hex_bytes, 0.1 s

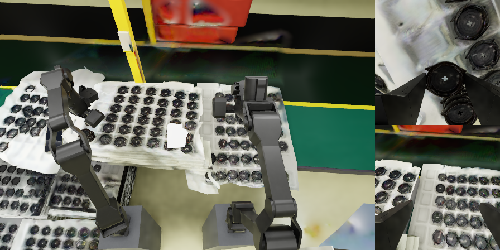R 172 580 449, -4 65 76, 100 2 4, 86. L -392 725 472, 6 100 6, 84 -2 -55, 43. Camera 848, 1 85 53, 100 -1 0

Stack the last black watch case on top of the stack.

8008008008008008000008077FA7CC800800800940
